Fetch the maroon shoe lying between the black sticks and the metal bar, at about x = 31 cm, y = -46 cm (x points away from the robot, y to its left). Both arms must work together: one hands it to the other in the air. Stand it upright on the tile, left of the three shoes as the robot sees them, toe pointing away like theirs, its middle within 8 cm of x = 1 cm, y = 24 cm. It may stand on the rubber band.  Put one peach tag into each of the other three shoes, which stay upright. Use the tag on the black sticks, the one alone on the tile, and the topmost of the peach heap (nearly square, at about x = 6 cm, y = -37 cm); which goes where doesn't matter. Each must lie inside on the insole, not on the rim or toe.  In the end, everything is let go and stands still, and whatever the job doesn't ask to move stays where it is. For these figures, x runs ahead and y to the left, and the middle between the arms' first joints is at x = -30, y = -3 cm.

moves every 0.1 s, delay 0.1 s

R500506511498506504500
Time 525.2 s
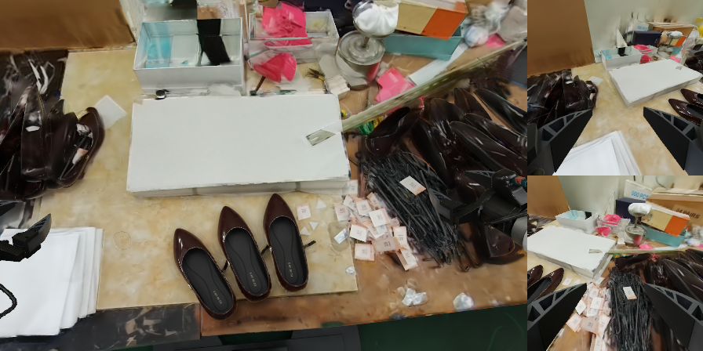C566 R594672322463561570590503544089e617602206 L391667305526558577595498469090e425657202

R500513522496512508500
R499516526495513509500
R499517526494513510500
R499516526494514510500
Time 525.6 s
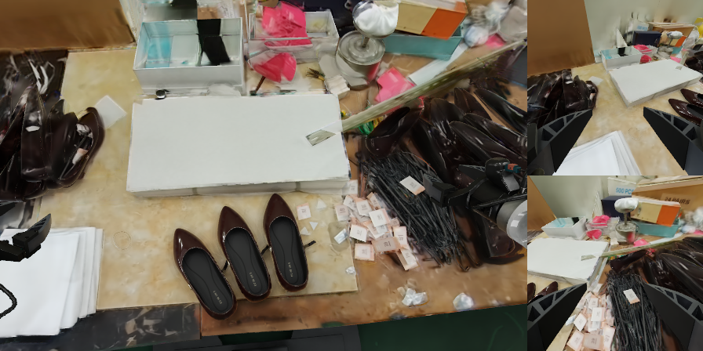C566 R593677331468561573595516528089e619603213 L391667305526558577595498469090e425657202

R500516527495514509500
R499516526495513508495
R500517526495513508495
R500517526495513509495
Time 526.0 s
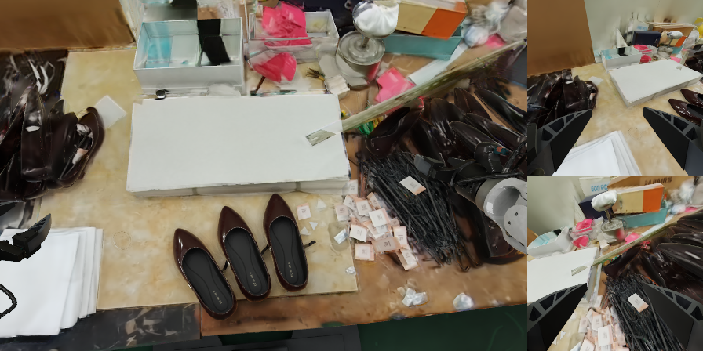C566 R593684344476563574594534502086e620599232 L391667305526558577595498469090e425657202

R501518525494513508500
R501518525494513507500
R500518525494512508500
R499517526494512509500
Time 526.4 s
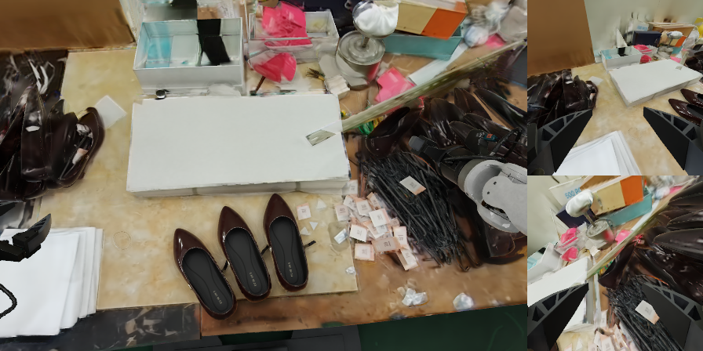C566 R593690353482566573588544482084e618592250 L391667305526558577595498469090e425657202

R500515528495513508500
R499514525496512507494
R499512521497510506494
R499509517497508505500
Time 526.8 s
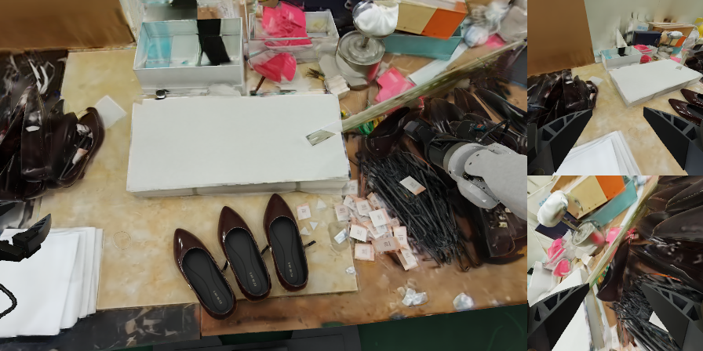C566 R592696363487569571577552463080e611592265 L391667305526558577595498469090e425657202

R499505510498504503500
R500504509499503503500
R501505509499505503500
R500504509499504502500
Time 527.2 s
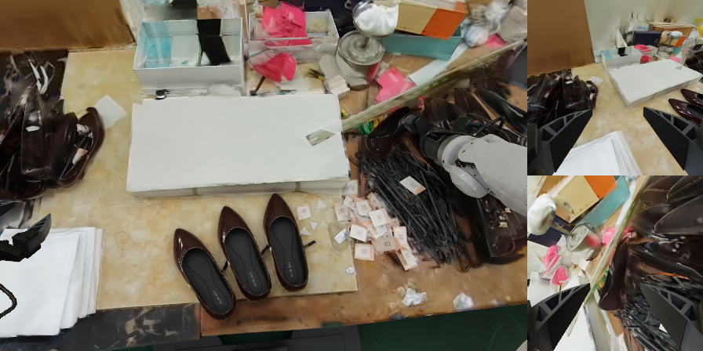C566 R592699367488571570570555455078e608594270 L391667305526558577595498469090e425657202

R499503507499503502500
R500503506499503502500
R500503505499503502500e500509499
R500503505499502502500e501510497
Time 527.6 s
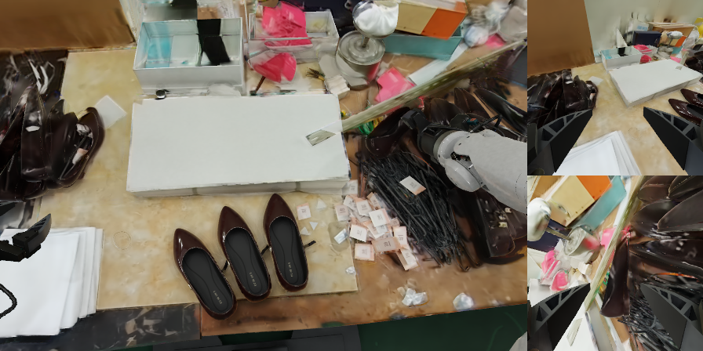C566 R591700370490571569567557451078e606596272 L391667305526558577595498469090e425657202

R501502505499503502500
R502502504499503501500
R500501503
hold
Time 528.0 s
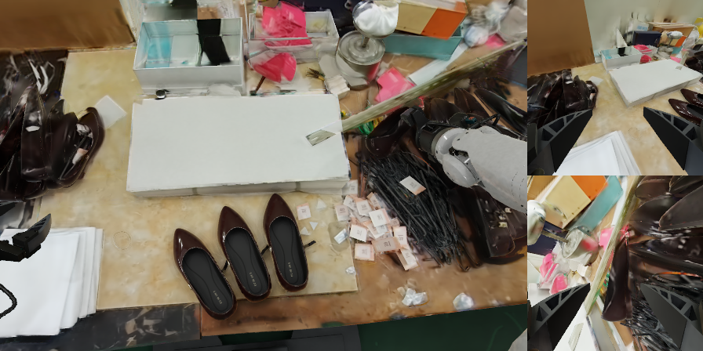C566 R592701372490572569564557448078e606598272 L391667305526558577595498469090e425657202

hold
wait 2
R500510507
R500519515
R499522518
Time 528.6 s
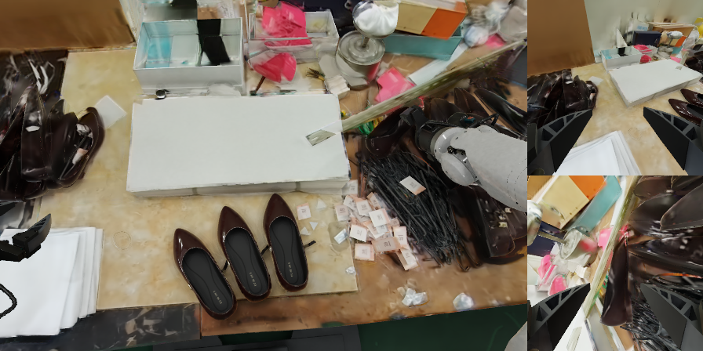C566 R592705375490572568563557448078e603601274 L391667305526558577595498469090e425657202

R499520518e483527511
R499512511e492521503
R500509510
R500509511
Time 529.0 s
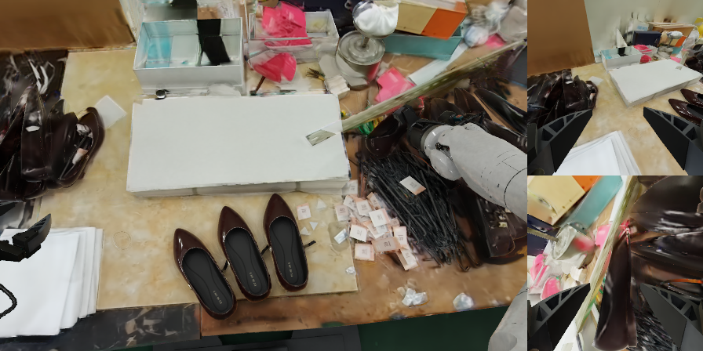C566 R591711380491573568563557448078e597609279 L391667305526558577595498469090e425657202

R498509510
R499507508
R499506507e493516500
R499506506e494516498
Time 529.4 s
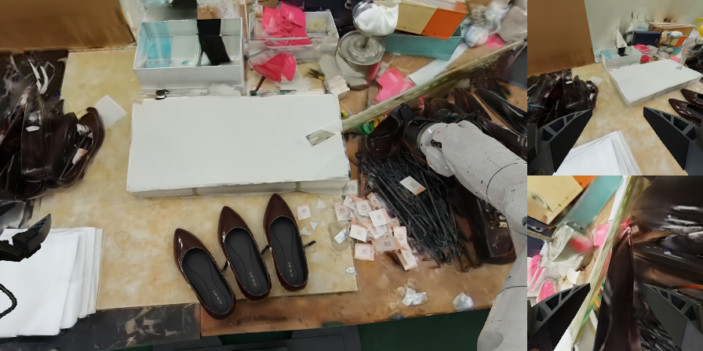C566 R590715383491573568564557448078e593614281 L391667305526558577595498469090e425657202

R500503504
R500502503
R500503504
R500503504
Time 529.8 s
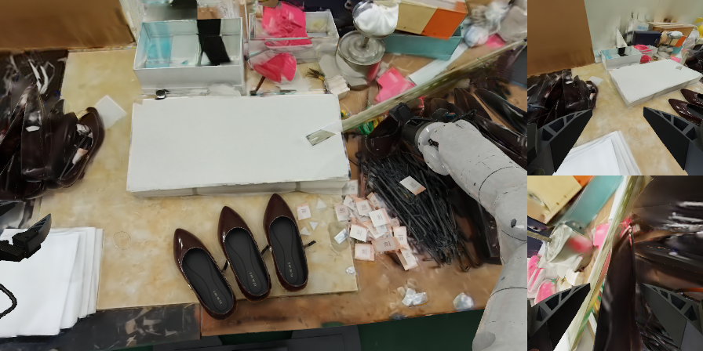C566 R591716385491573568563557448078e591618281 L391667305526558577595498469090e425657202

R499503504
R499503504
R499502503500499500460
R500500502500499500460e499506498
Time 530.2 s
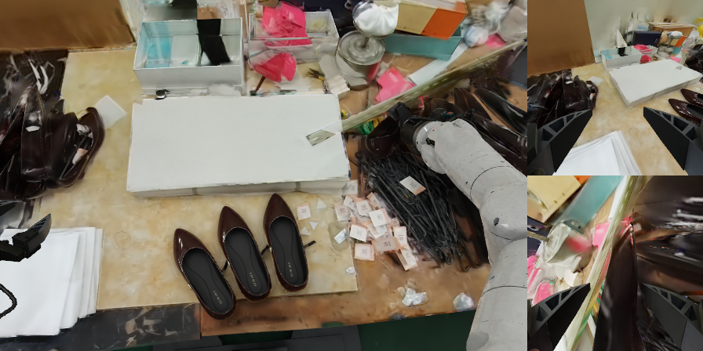C566 R590717386490573568564557448065e589620281 L391667305526558577595498469090e425657202

R501500501500500500460e501504497
R498498502501501502460
R498497502501500501460
R498497502501499500460
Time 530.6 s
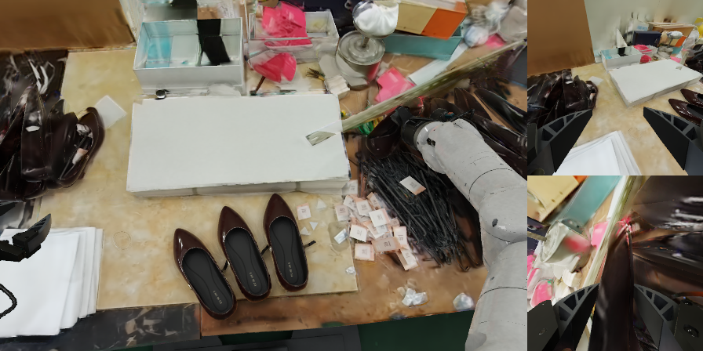C566 R591718385491573568564557448048e588621281 L391667305526558577595498469090e425657202

R498498502
R498498502
R499498502
R499498502
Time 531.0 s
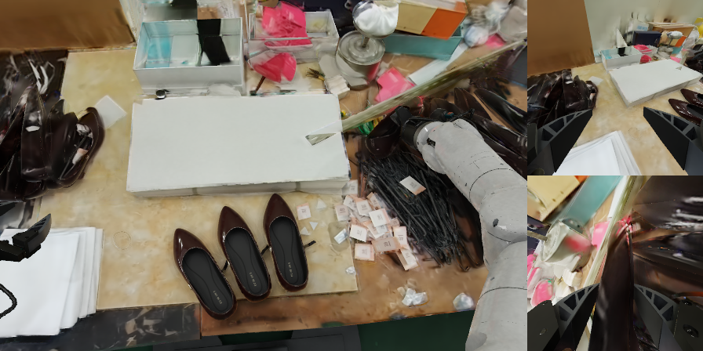C566 R591718385490573568564556448047e588621281 L391667305526558577595498469090e425657202

R499498502
R499499502
R499499501
R499499501
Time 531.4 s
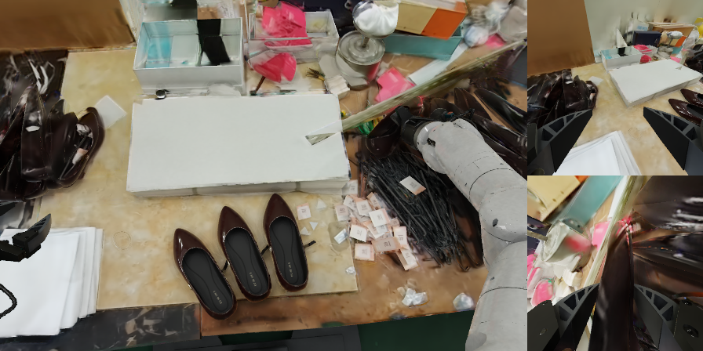C566 R591718386490573568564557448047e589620281 L391667305526558577595498469090e425657202

R499499501
R499489498
R500480495
R501474493
R504475488
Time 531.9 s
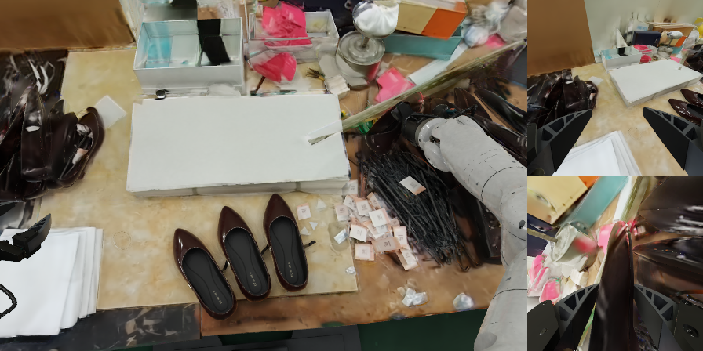C566 R589710385489572569564558449047e596614278 L391667305526558577595498469090e425657202

R502463486
R499451484
R498445484
R497445484
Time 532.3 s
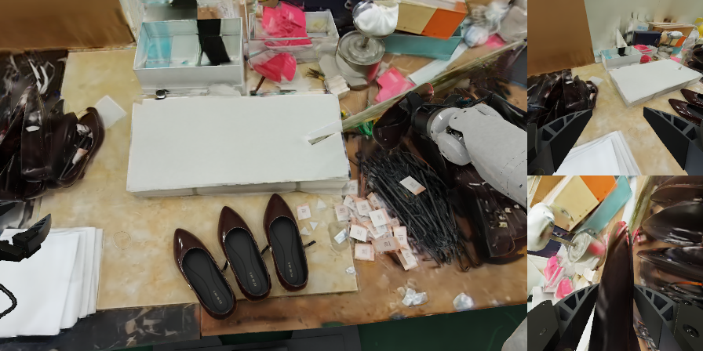C566 R589692380490572568564557449047e606604271 L391667305526558577595498469090e425657202

R499468490
R501491496
R503505495
R504505496
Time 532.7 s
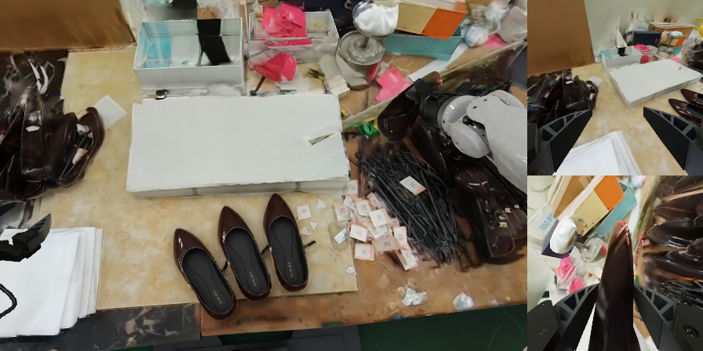C566 R587682378489572569564558450047e611599265 L391667305526558577595498469090e425657202

R503503497
R502502499
hold
hold
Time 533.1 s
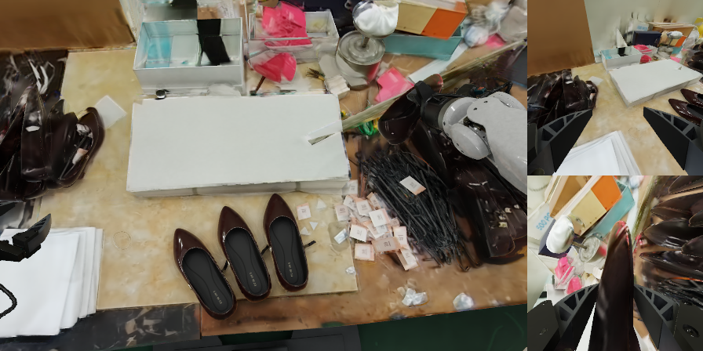C566 R588683377490572568564557449047e610599266 L391667305526558577595498469090e425657202

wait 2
R485502502501497499490e497501504
R443505507503488496490e490504516
R385507507505477493490e479508531
R336505498509467493490e467512541
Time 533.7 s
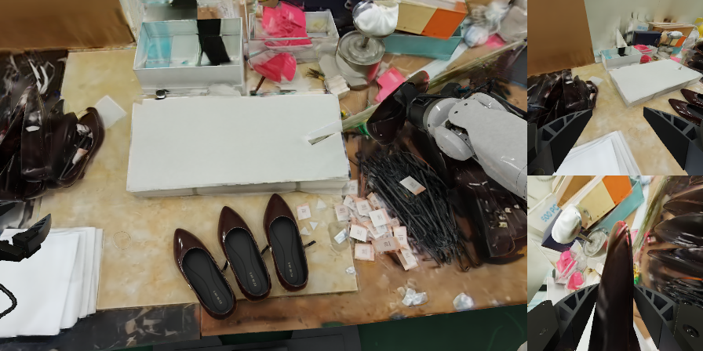C566 R575685379487571570572555458047e608600269 L391667305526558577595498469090e425657202

R389502493506478497490e478508526
R382497479508477499490e474509526
R352486464516471499490e463511532
R375489463509475502490e471509524
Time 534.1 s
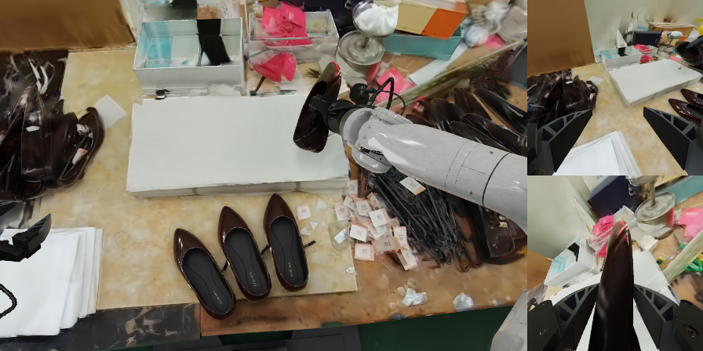C566 R511682370460558571584554504047e595604282 L391667305526558577595498469090e425657202

R400486456507480504490e474508518
R404478454511481505490e472508517
R408480448507480506490e474507515
R466493477502492502490e490503506
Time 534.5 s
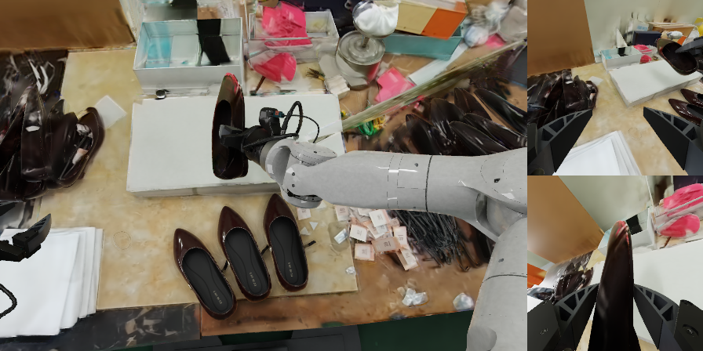C566 R474676350438547562576557532047e584607289 L391667305526558577595498469090e425657202

R496499497
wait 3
L501499502e500500500
L505496508502501499500e499500501
L510491517505501498500e498500503
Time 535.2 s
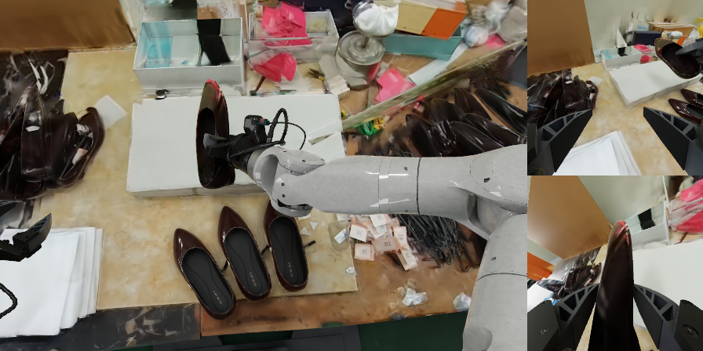C566 R473675349437547562575557533047e582608290 L391667306526558577595498469090e425657202

L515487524507501497500e497500504
L521484529508502496500e495499505
L525481533509502494500e493499507
L529480535509502492500e493499508
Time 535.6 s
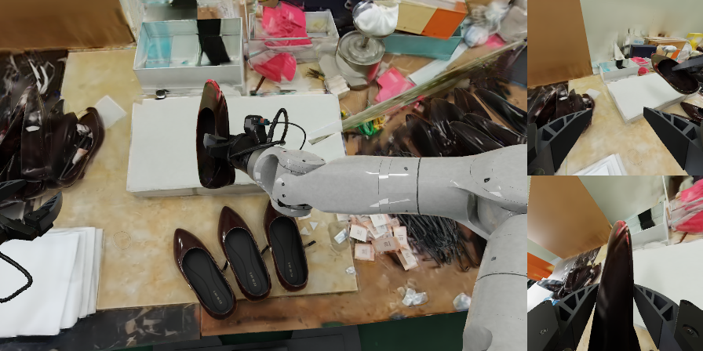C566 R473675349437547562575557533047e582608290 L397661317530547583595497467090e423657204

L533481535508501491500e492499509
L536482534506501490500e492498509
L539484531504501488500e491498510
L540488529502501487500e491498510
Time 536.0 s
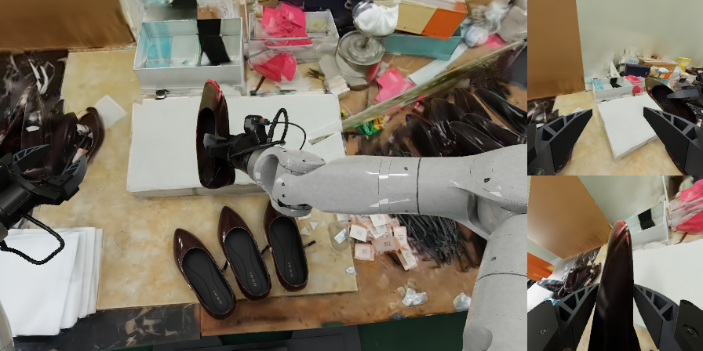C566 R473675349437547562575557533047e582608290 L412652333537531588593485466090e420656207

L541495525499501486500e491497510
L541501521496500487500e491497509
L542508517493500487500e491497509
L542513512491501488500e492497509
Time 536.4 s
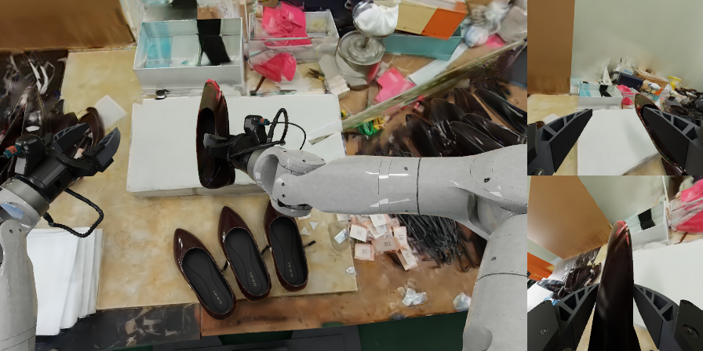C566 R473675349437547562575557533047e582608290 L429652343542526587588465468090e416655210

L540519507489501490500e492497509
L538524503487501491500e492496508
L536527498486502493500e492496508
L533528494486502495500e493497507
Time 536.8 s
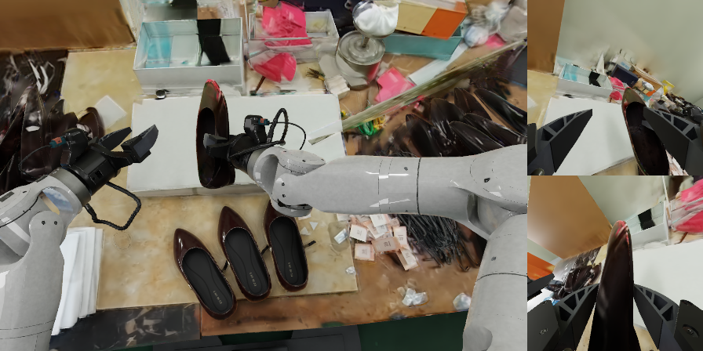C566 R473675349437547562575557533047e582608290 L444661346547534581581447476090e413654213

L530527492487502496500e494497506
L525525490489502497500e495497505
L519521490490502498500e496498504
L514516492492502499500e497498503
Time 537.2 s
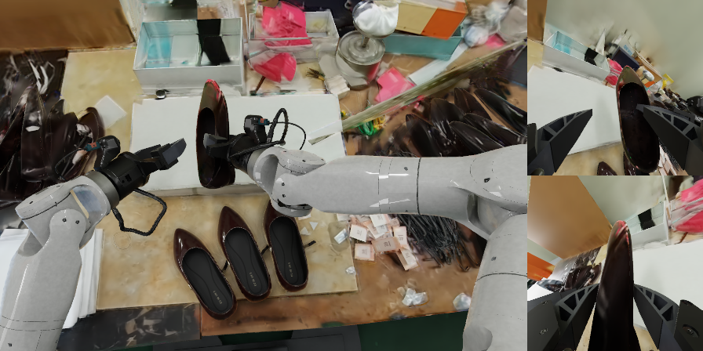C566 R473675349437547562575557533047e582608290 L454671343551543575577439483090e411653215

L508508496496501500500e498499502
L502503498e499499500
hold
hold
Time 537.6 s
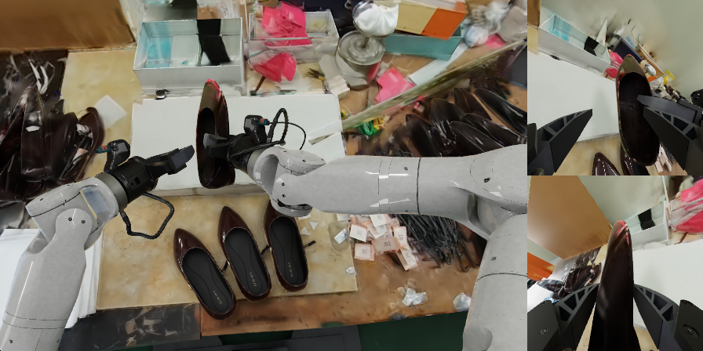C566 R473675349437547562575557533047e582608290 L457674341552547572577438485090e411653216

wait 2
L504502505500500500477
L507504509499501501477
L508503511499501501487e495496515
L508502511500500500475e492495514
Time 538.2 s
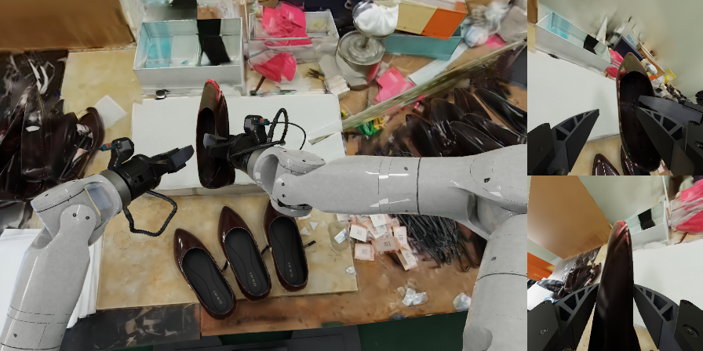C566 R473675349437547562575557533047e582608290 L458675343552548571577438485068e411653218

L506504510500501501476
L506504509499501501487
L504501508
L505502507e496496509
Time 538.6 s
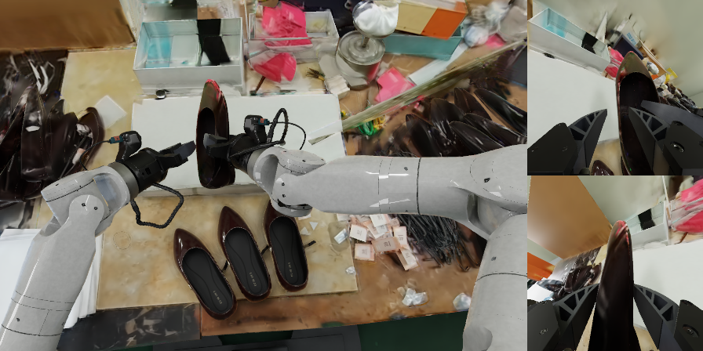C566 R473675349437547562575557533047e582608290 L461677347552549570577438485044e409651223

L505503506e494495509
L503504506
L504502506
L504502506
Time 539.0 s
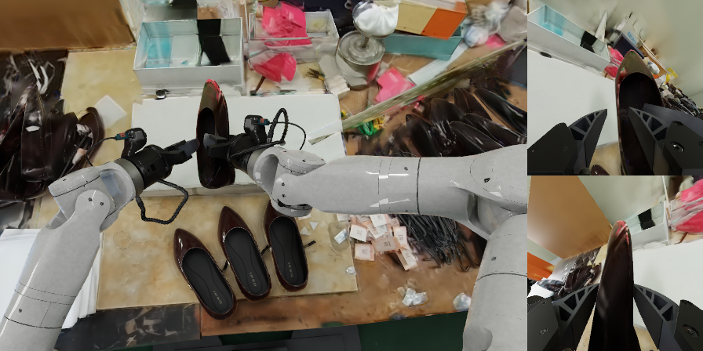C566 R473675349437547562575557533047e582608290 L462678349552549570577438486044e408651226

L505502506
L504502505
L504501504e497497506
L504501504e496496506
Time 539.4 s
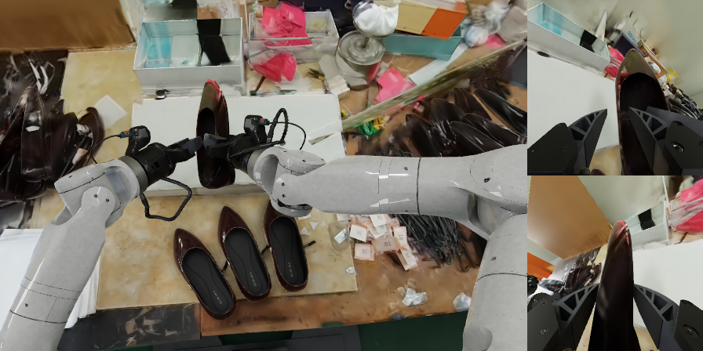C566 R473675349437547562575557533047e582608290 L464679351552549570577438486044e409651228

L502502504
L501501503
L501501503
L503501504
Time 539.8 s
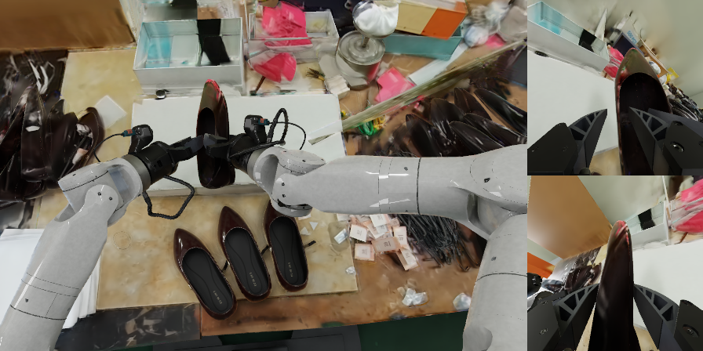C566 R473675349437547562575557533047e582608290 L464680352552549570577438486044e408650229

L504501504
L504501504
L504501504
L504501504
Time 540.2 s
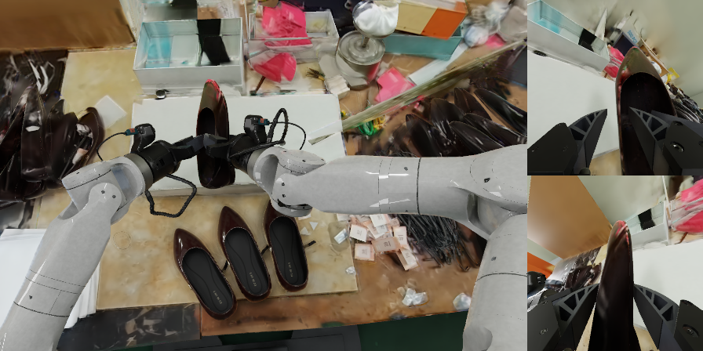C566 R473675349437547562575557533047e582608290 L465681353552549570577438486044e409650230

L503501504
L502500503500500500460
L502499502500500500460
L502499501500500500472
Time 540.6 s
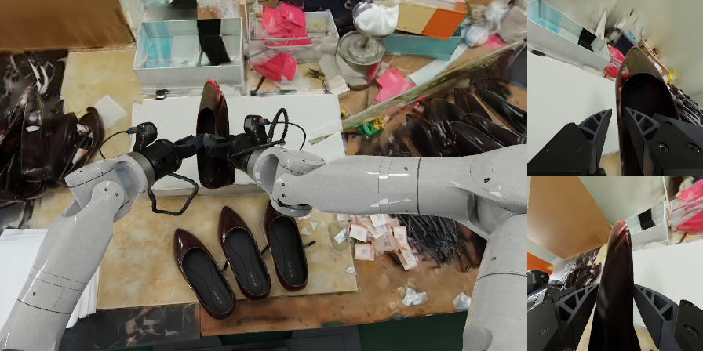C566 R473675349437547562575557533047e582608290 L466681354552549570577438485009e410651231

L501500500500500500492
L500501500500500501493
L500501500500500501493
L500501500500500500493
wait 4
R499499500500500500524
R499499500500500500524
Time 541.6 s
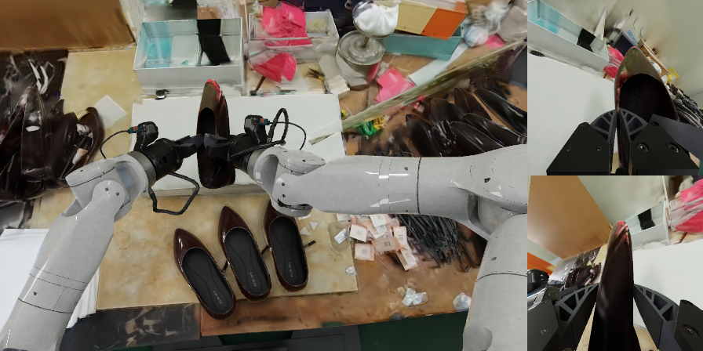C566 R473675349437547562575557533049e582608290 L466681354552549570577438485008e410651231

R500500500500500500520
R501502499 L502497500
R501502499 L501497500
R501502499 L501497501
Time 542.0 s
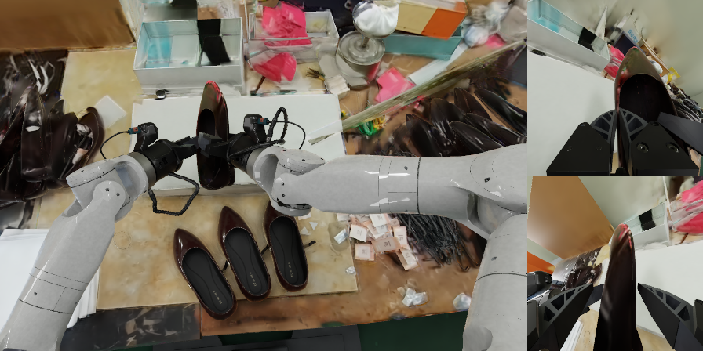C566 R473675349437547562575557533069e583607290 L466682354552550570578439486008e410651231

L501498501
R513487495
R525473491
R530466491
R529466490
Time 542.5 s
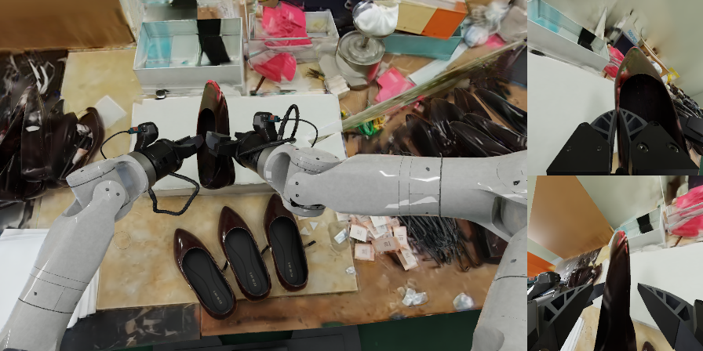C566 R481667346437547562575557533069e590603286 L466681354552549570577438486008e410651231

R517479494
R506492499
hold
hold
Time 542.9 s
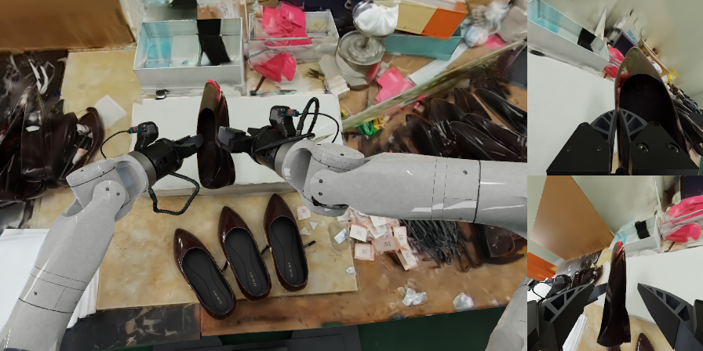C566 R485661345437547562575557533069e596600282 L466681354552549570577438486008e410651231

hold
R506504505499502499500e500501499
R521515517496507497500e501504498
R544529531491515494500e502508497
R567542540486521491500e503511495
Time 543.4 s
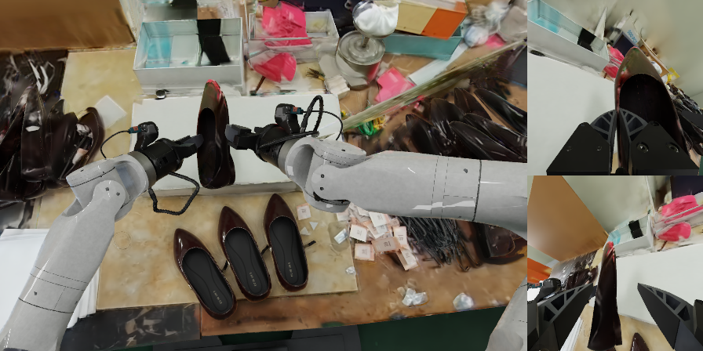C566 R491666349444552564579556525069e596601282 L466681354552549570577438486008e410651231

R586550541483525490500e503513494
R602556534479529489500e504515493
R613558519476531490500e504516492
R616555503475531492500e505516490
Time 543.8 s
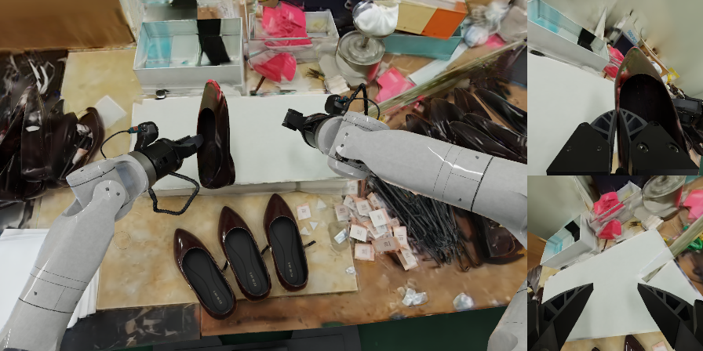C566 R533691365483580557588539472069e598607279 L466681354552549570577438486008e410651231

R615552486474531494500e505515489
R606545472474529496500e504514490
R594536462476526498500e504513490
R579528459480523499500e504511490
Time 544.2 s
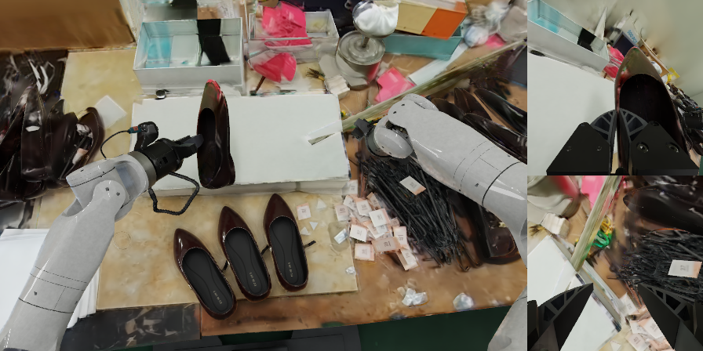C566 R576710355507597524569513429069e600613275 L466681354552549570577438486008e410651231

R562521461483519500500e503509492
R543513469488514501500e502507494
R525506482493509501500e502504496
R510503493497504501500e500501499
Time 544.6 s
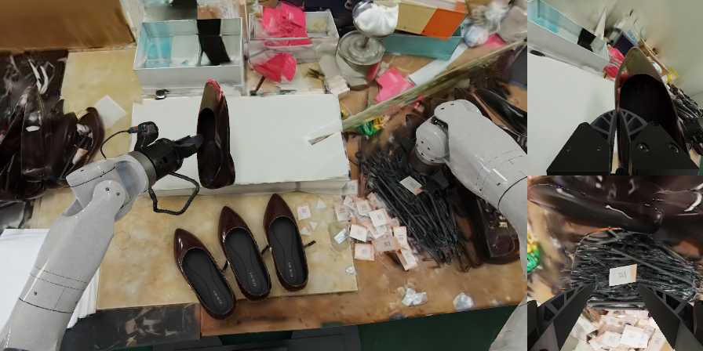C566 R595716344511599505554498416069e601615272 L466681354552549570577438486008e410651231

hold
hold
hold
hold
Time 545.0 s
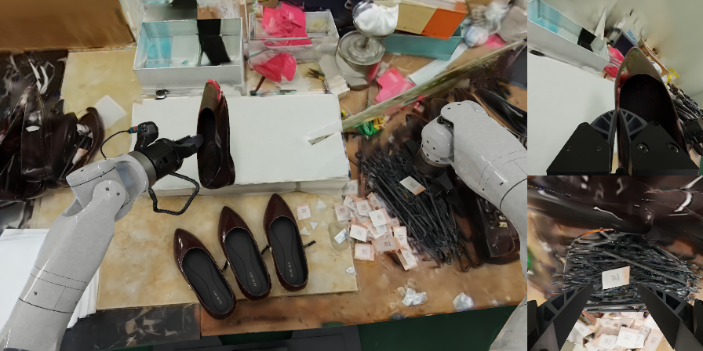C566 R596717343510599503552497415069e601616272 L466681354552549570577438486008e409650232

L500500499500500501493e497498500
L500499498501501505493e491493503
L499499495501501510493e482486506
L497500491500500513493e474479508
L492505484498500516493e469472508
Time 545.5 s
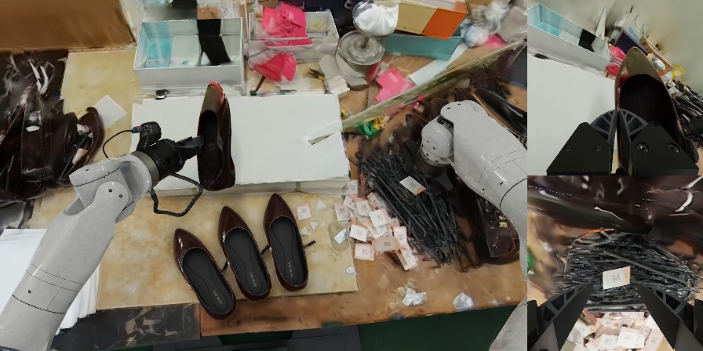C566 R596717343510599503552497415069e601616272 L466681352546555570584447486008e403645233

L481513475496498519493e466466507
L468520467494496521493e464460504
L455527457490494523493e465456500
L441530448488491523493e468455496
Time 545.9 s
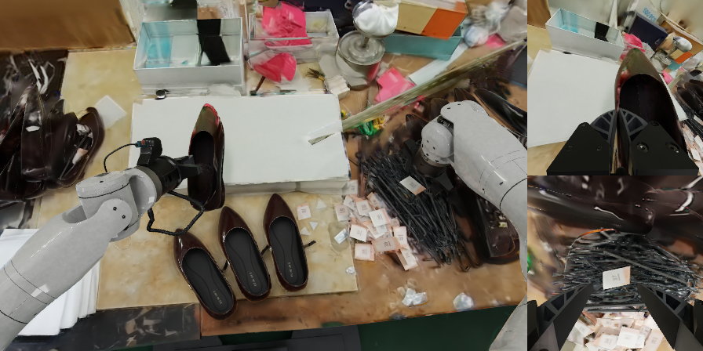C566 R596717343510599503552497415069e601616272 L456690338524573564596472496008e391631234

L431528441487489522493e471455491
L426525435485487522493e476457487
L428518435485486520493e481462486
L438510440487487516493e486468485
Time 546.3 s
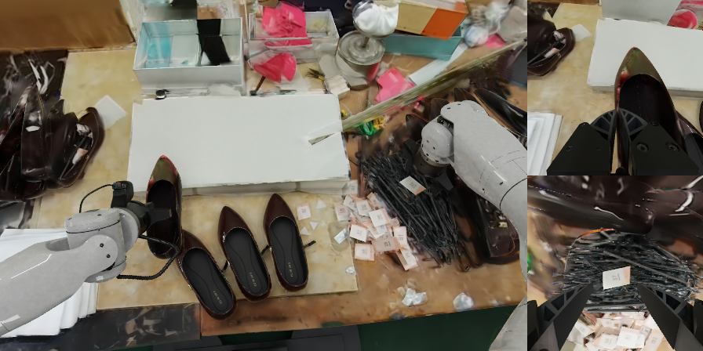C566 R596717343510599503552497415069e601616272 L433699314494587550599498515008e382617230

L451505452490490512493e490475486
L470502469494494507493e494484491
L486500487498497503493e497493496
L494499497
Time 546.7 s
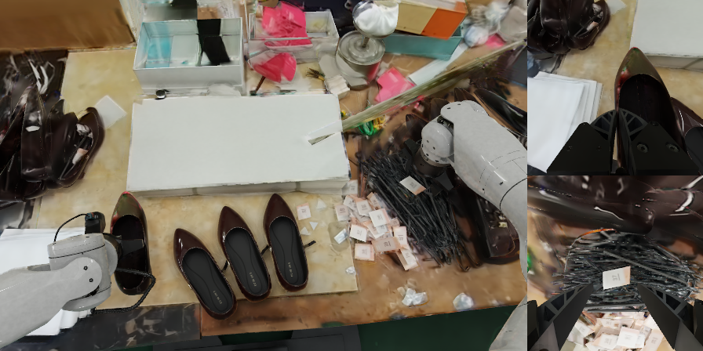C566 R596717343510599503552497415069e601616272 L417702297477590537596514526008e378608226

L496500499
L497500499
L497500499
L497500499
L497500499
hold
